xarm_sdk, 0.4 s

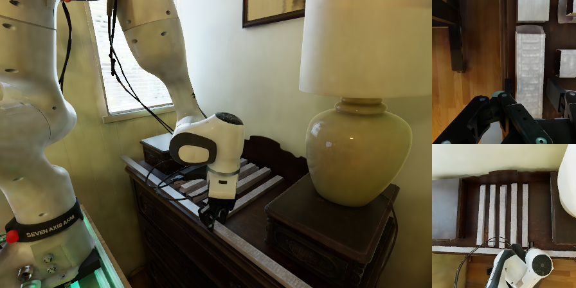R 358 -180 9, 0 15 -99, 100 1 0, 46. Camera 5 -563 463, 64 69 -35, 73 -68 -1
arm.set_servo_cartesian([357.6, -179.8, 8.9, -180.0, -8.5, 90.5])
arm.set_gripper_position(445)

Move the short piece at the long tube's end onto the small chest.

arm.set_servo_cartesian([358.9, -180.1, 3.7, -180.0, -8.6, 90.6])
arm.set_gripper_position(441)
